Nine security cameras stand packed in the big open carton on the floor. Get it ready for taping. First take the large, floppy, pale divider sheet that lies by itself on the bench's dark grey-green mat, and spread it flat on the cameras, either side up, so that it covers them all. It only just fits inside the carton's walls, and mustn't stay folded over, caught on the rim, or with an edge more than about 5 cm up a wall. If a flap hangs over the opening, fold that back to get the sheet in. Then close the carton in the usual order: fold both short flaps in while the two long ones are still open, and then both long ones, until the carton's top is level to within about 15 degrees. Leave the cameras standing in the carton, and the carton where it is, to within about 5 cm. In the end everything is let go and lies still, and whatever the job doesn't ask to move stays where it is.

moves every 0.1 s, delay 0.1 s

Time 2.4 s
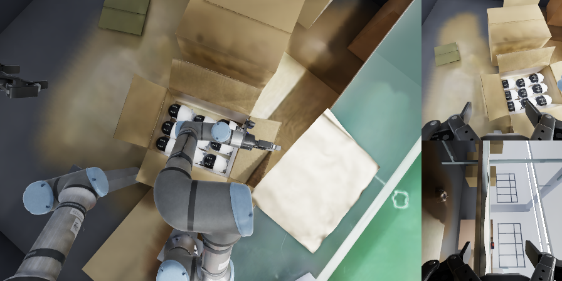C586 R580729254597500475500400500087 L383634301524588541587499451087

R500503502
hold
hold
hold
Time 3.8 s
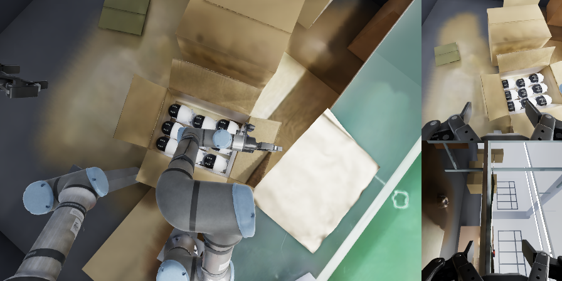C586 R583733254599500484500400501078 L383634301524588541587499451087

R521508492501490500482
R517506494501492500495
R517506493500495500484
R518505493500497500484
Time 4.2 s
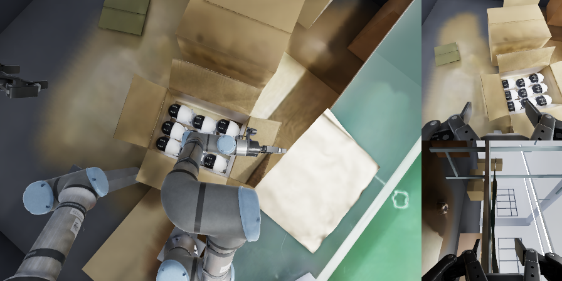C586 R587735253600499491500400501059 L383634301524588541587499451087

R520503492500498500484
R519502492
R515501494500499500460
R510501496500500500460
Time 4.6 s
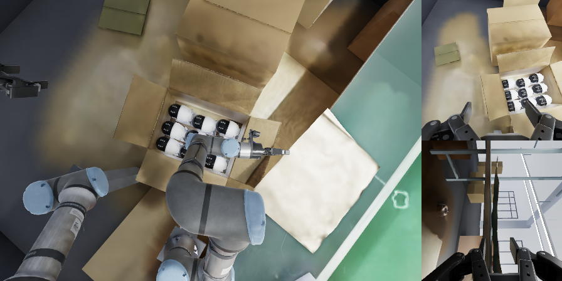C586 R592736251600500493500400501043 L383634301524588541587499451087

R506501497500500500460
R503500498500500500460
R502500499500500500469
R501500500500500500483
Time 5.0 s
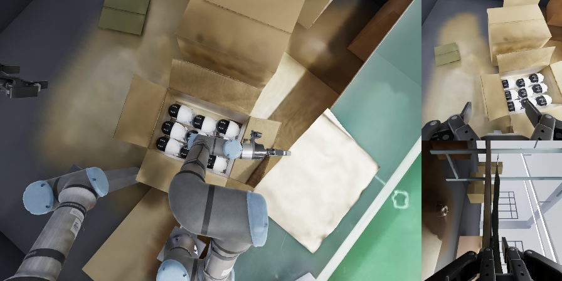C586 R593736250600500494500400501010 L383634301524588541587499451087

R501500500500500500495
R500500500500500500495
R500500500500500500495
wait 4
R500494500
R500488500
R500482500
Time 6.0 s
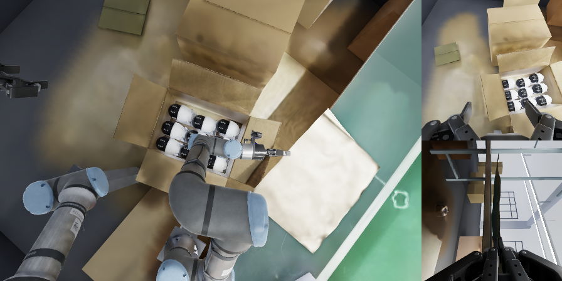C586 R594736250600500494500400501004 L383634301524588541587499451087

R500481500
R500479500
R500478500
R500476500
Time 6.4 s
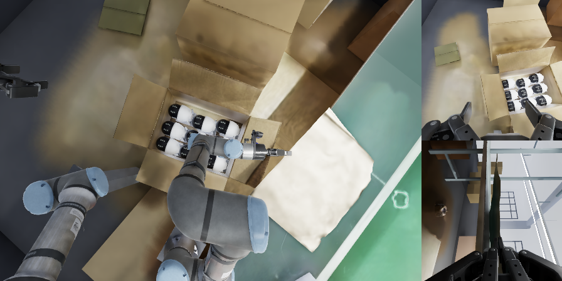C586 R594732250600500494500400501004 L383634301524588541587499451087

R500475500
R500474500
R500474500
R500474500
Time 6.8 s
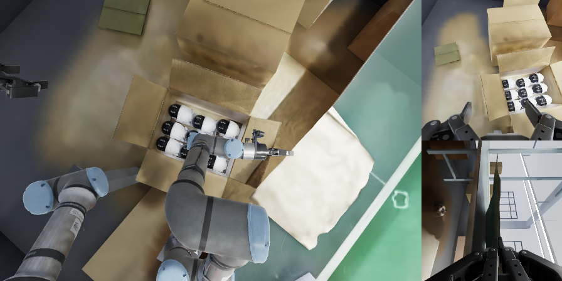C586 R594727250600500494500400501004 L383634301524588541587499451087

R500477500
R500483499
R500489499
R500493499
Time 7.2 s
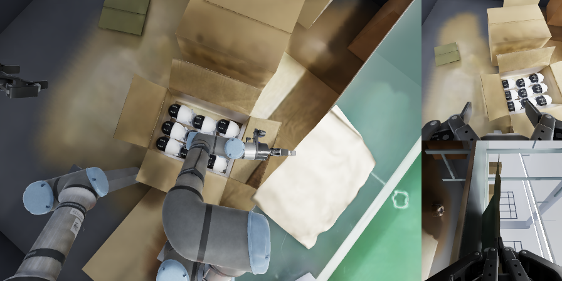C586 R594721250600500494500400501004 L383634301524588541587499451087

R500496500
R500497500
hold
hold
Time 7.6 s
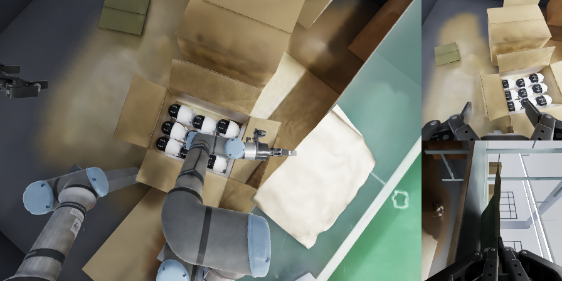C586 R594720250600500494500400501004 L383634301524588541587499451087

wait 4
R499501502
R496499507500496500495
R492497516500491500495
R485495527500484500495
R476491538500477501495
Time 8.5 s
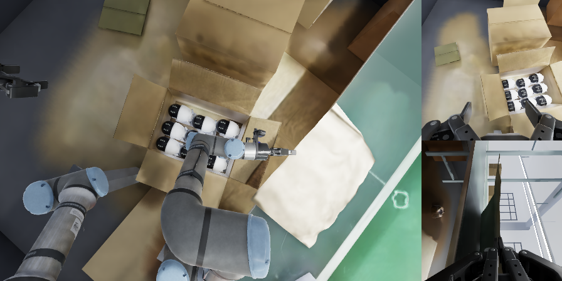C586 R593720251600500495500400501004 L383634301524588541587499451087

R466489548500471501495
R454488556500465501495
R440488561499459502495
R425488564499455502495
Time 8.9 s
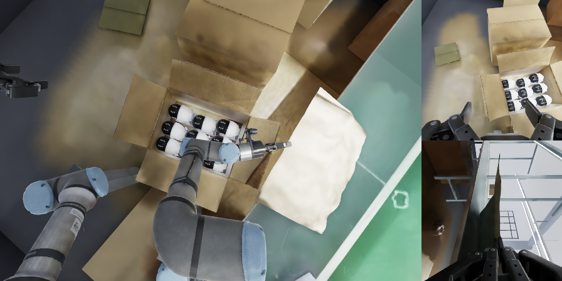C586 R586717262598500519500400501004 L383634301524588541587499451087

R410489563499451502495
R395490558499448503495
R381491550499445504496
R369492540499444504495
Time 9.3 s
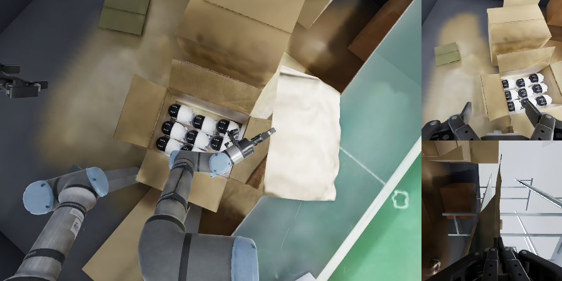C586 R569715276586502551501400503004 L383634301524588541587499451087

R396495526499457503495
R390496515499457503495
R384497504499456504495
R373498493498453504495
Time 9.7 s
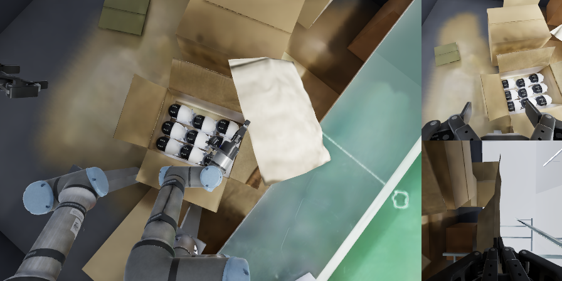C586 R542713285557505582502400504004 L383634301524588541587499451087

R365499481498451505495
R395499481498462504495
R397500472498463504495
R402500465498465504495
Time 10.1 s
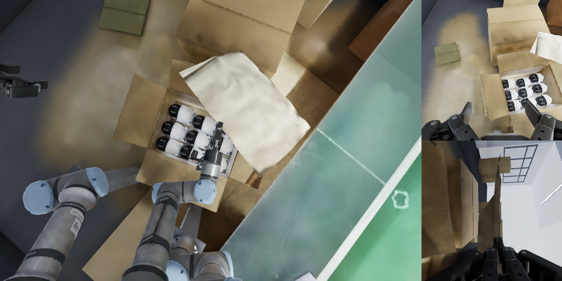C586 R509713283519508598504400508004 L383634301524588541587499451087

R402500458498464504495
R407500453498466504495
R417501453498469504495
R433501458499475503495
